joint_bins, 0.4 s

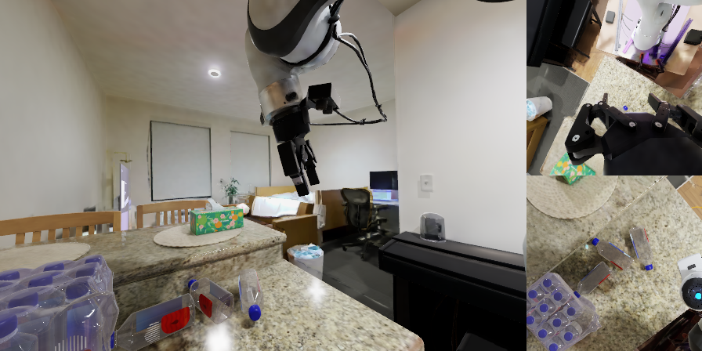R joints 1 -34 4 -130 -10 85 -10, 324 -14 337, -17 -25 -95, -30 94 -19, 88. Camera 113 328 363, 72 -70 2, -70 -72 -2

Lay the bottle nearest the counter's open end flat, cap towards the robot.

117 166 122 125 144 177 171 255
